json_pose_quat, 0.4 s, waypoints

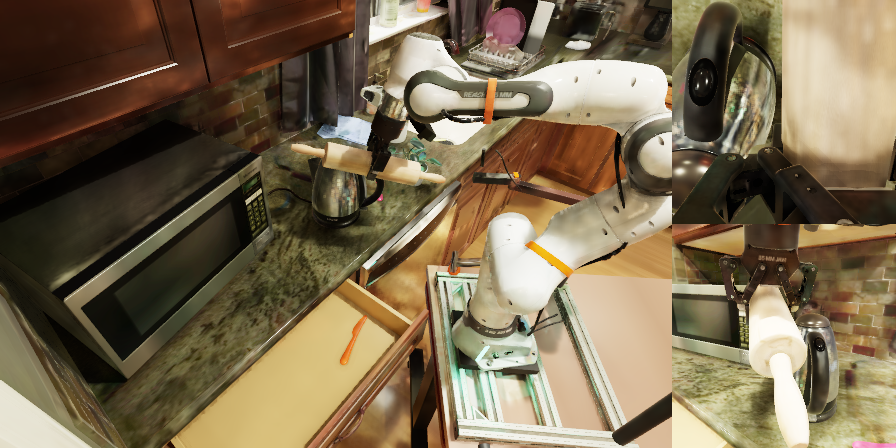R 329 -248 246, 27 7 -96, -15 99 3, 64. Camera 344 591 843, 6 -72 -69, -100 -9 0
{"arm": {"position": [0.329, -0.248, 0.246], "rotation": [0.139, -0.071, 0.987, 0.023], "gripper": 0.064}}

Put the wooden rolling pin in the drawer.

{"arm": {"position": [0.344, -0.189, 0.221], "rotation": [0.153, -0.116, 0.981, -0.005], "gripper": 0.024}}
